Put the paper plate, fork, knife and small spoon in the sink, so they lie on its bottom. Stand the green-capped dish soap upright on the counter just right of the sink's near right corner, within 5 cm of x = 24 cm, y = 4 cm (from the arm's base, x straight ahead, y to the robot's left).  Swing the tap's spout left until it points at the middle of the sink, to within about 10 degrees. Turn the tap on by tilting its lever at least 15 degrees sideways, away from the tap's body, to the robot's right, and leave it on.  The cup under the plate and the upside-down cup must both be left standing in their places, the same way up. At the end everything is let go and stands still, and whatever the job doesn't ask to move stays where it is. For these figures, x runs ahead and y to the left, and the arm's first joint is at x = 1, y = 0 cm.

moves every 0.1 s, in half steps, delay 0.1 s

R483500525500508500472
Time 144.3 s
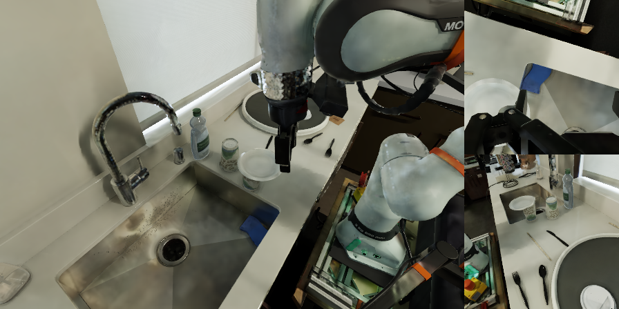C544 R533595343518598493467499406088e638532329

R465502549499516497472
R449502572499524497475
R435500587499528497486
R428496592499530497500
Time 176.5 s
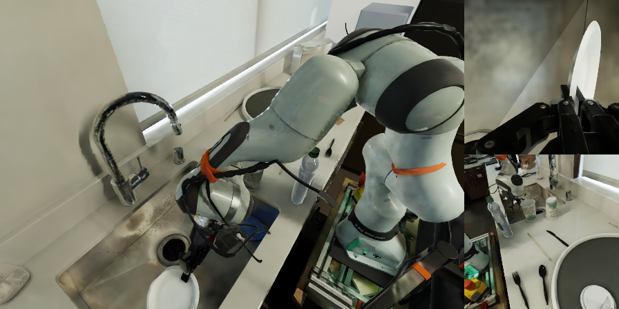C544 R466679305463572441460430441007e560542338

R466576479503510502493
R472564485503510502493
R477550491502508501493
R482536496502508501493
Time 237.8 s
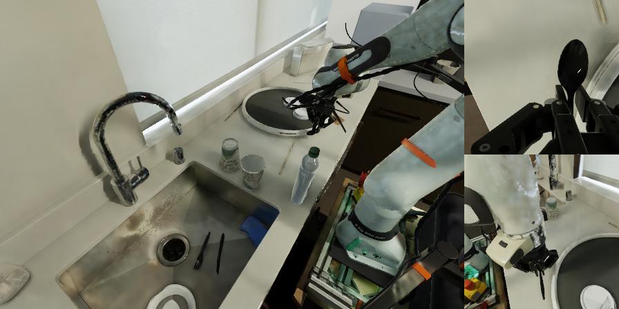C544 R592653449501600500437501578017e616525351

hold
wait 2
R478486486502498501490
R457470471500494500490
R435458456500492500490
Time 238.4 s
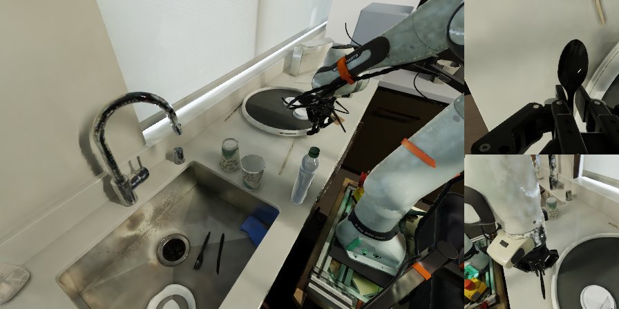C544 R591653449501600500437501577017e616525350

R427450444501492503490
R425446435501492503490
R426448429501490503490
R426454425501490503490
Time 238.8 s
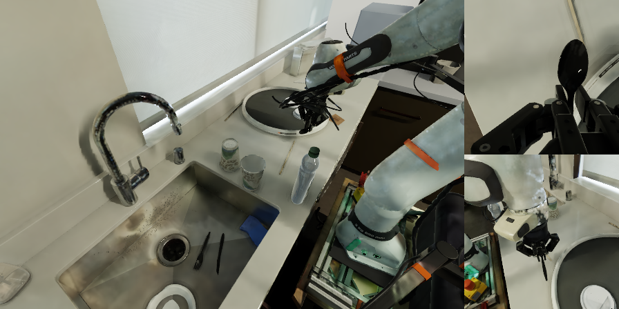C544 R580647444502600500434501575017e617525346

R427458423500490504490
R427460423500490504490
R427460423500492504490
R425460424500492504490
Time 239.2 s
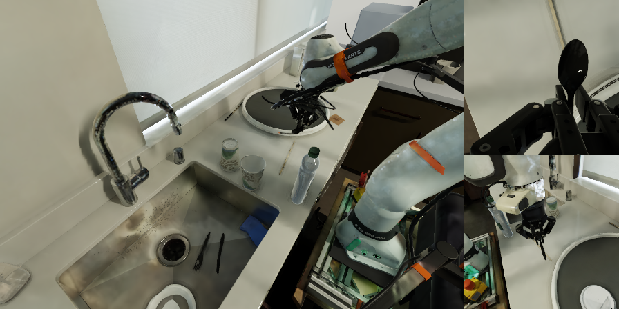C544 R569641436502600501430501571017e620525340

R423462423497492505490
R423462423496492507490
R425462424496492507490
R424460428497492505490
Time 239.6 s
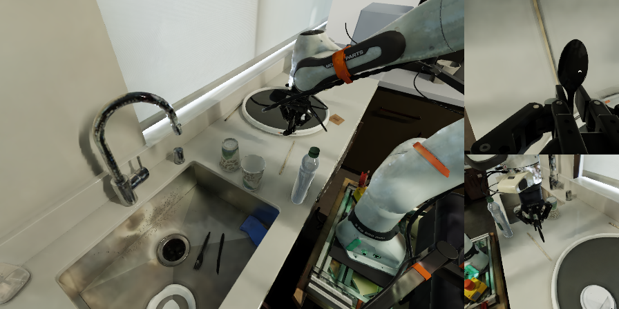C544 R558636428503600501426501567017e622526337

R423458430497492505490
R422458429495492504490
R421458431495492504490
R422460432495492504490
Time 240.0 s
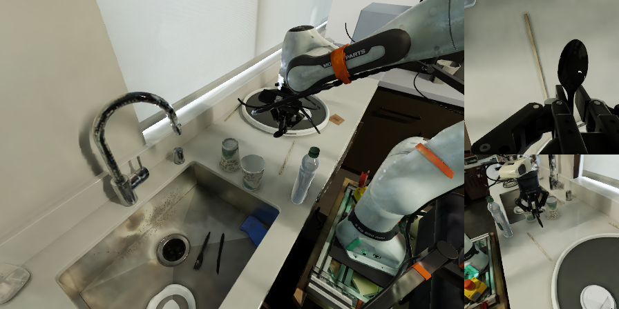C544 R547631419502600502423500564017e623526335

R422462432495492504490
R422466432495492504490
R421468431493492503490
R421476431493492503490
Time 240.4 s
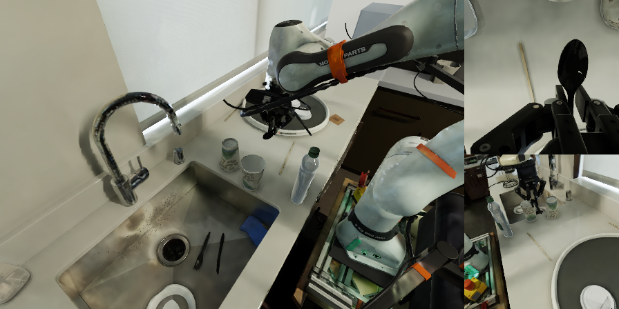C544 R535626411502600503420500560017e622526335

R419482430493492503490
R419488430492492502490
R419492430493492500490
R419494430493492500490
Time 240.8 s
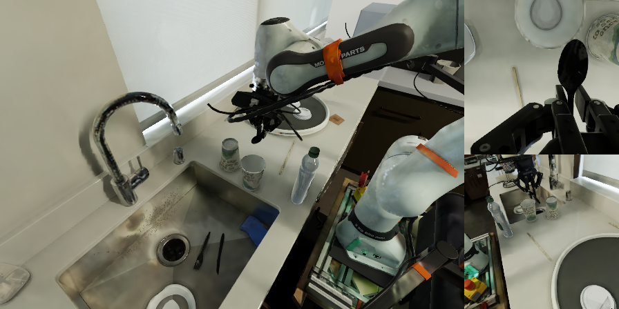C544 R524623401500600503417499556017e620526335

R416496430493492500490
R416500430493492500490
R416502430493492500490
R415508432493492500490
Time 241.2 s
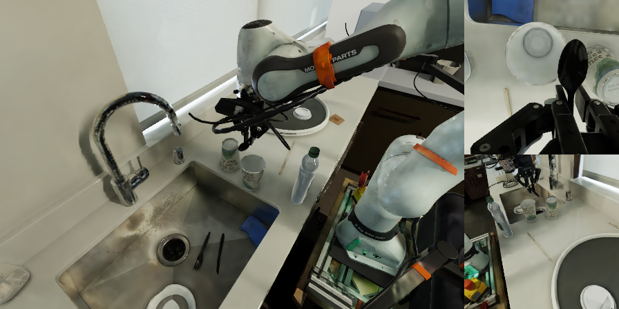C544 R512623392501600503414499551017e615525338

R414514434493492500490
R414524438492492502490
R413532440493494503490
R412544444493494503490
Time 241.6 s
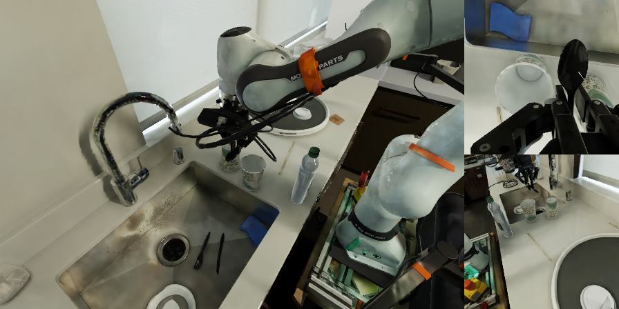C544 R502625383502600502412500547017e608525341

R413552447493494503490
R418562455495494504490
R422568459495494504490
R428576468498496503490
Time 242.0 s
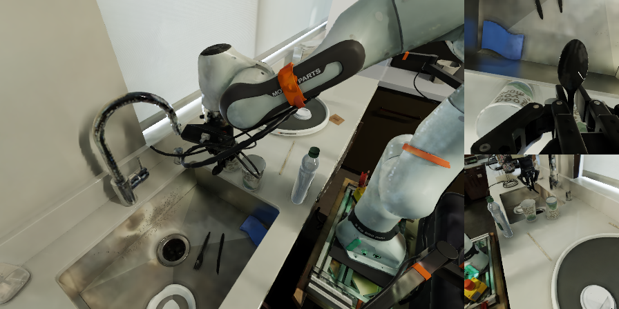C544 R491632375502600501410501544017e599525345

R434580474499496502490
R438584479501496503490
R441586481
R445590483501496503490
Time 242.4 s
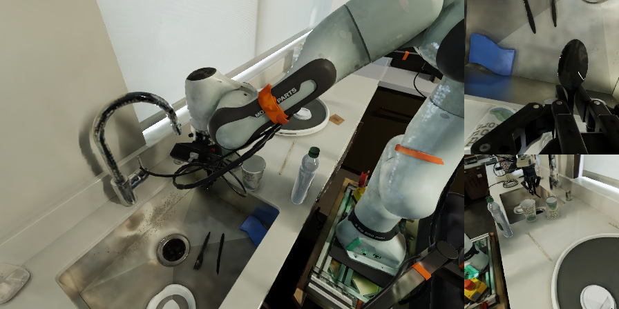C544 R484644370502600500409502541017e589527350

R448590485
R449592488500496504490
R451594489
R454596491501496503490
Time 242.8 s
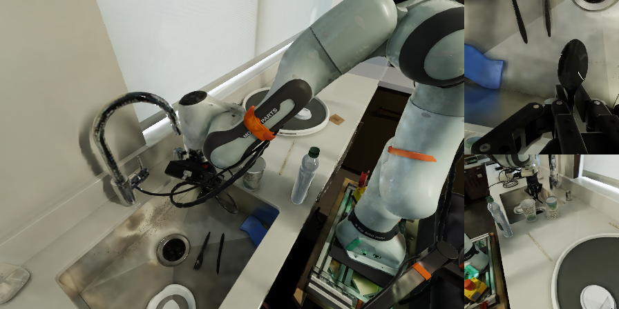C544 R478657368502600500408502540017e578531355

R456596492
R458596493
R458598496501498503490
R461598499
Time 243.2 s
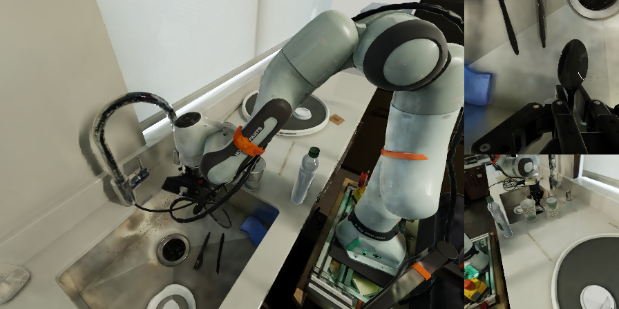C544 R474671366502600499407502538017e568537359

R461600502502498504490
R466600503
R467598504
R474572505
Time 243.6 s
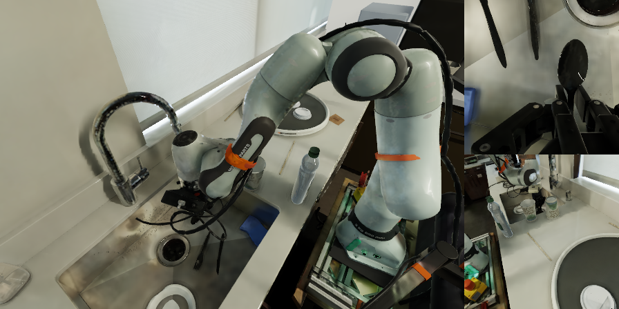C544 R470688365502600499407502537017e558545363

R475564506502498504490
R479556508
R481550507504498505490
R483542508504498505490
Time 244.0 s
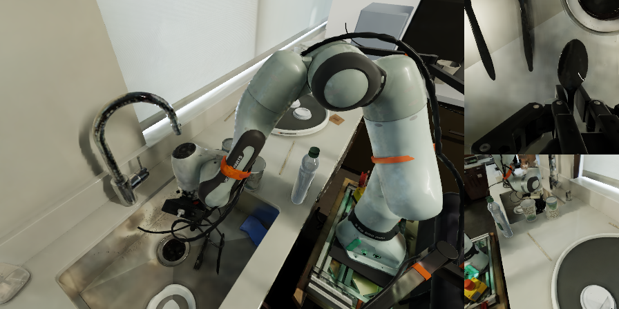C544 R468696364502600498407503537017e552551364

R486538508
R488532509
R489526510
R490524508
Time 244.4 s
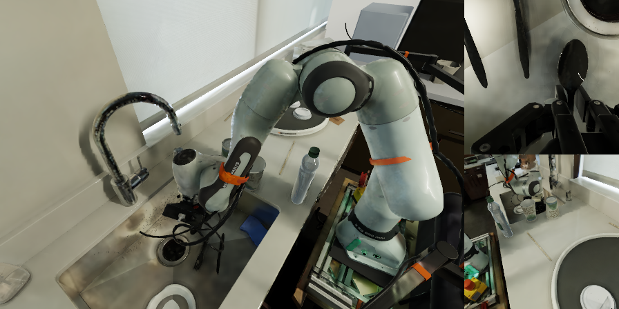C544 R468702364502600498407503536017e549554365

R490522508
R490520508
R490520508
R492516509
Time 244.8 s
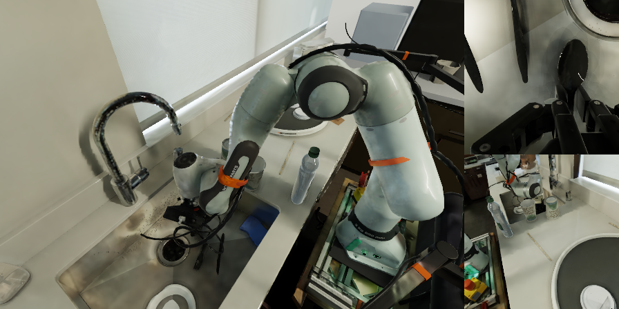C544 R468705364502600498407503536017e547556365

R491512511
R491506511
R491502511505500503490
R492500509505500503490
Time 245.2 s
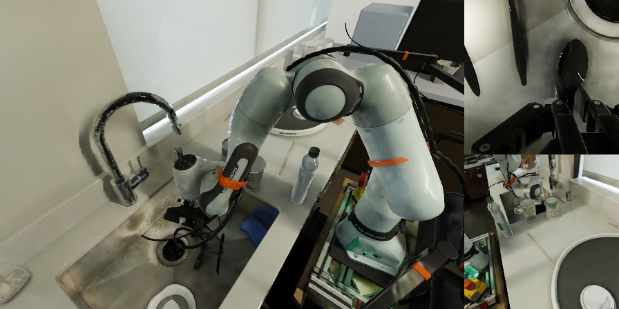C544 R467706364502600498407503536017e546557365

R492500509
R494500506
R498500503
hold
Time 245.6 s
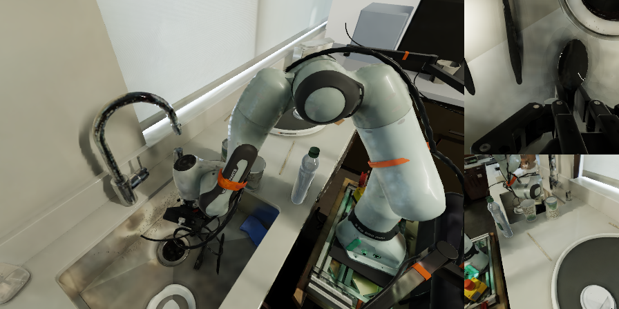C544 R466707365501600500407501536017e546558364

hold
hold
hold
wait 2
R503500499499500502519
